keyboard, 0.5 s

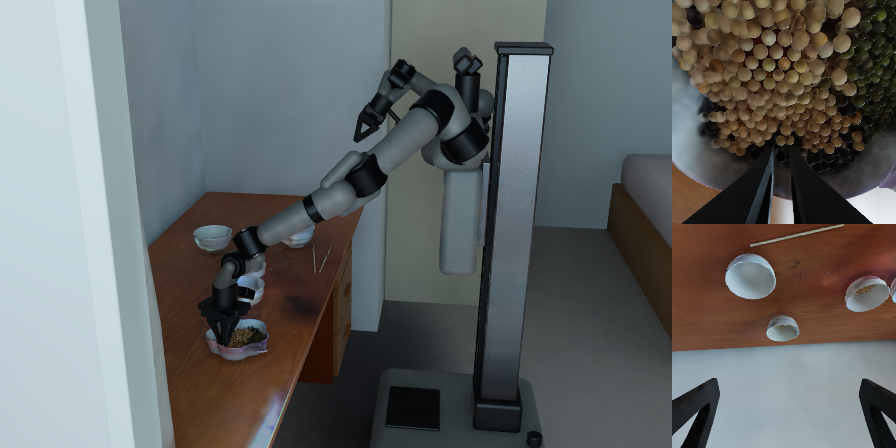R 66 475 2040, -56 83 0, -12 -8 -99, 89. L -254 810 1448, -5 99 -13, 93 0 -37, 11. Camera 845, 0 34 94, 100 0 0

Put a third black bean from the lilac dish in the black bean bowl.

L> a1 f3 s1
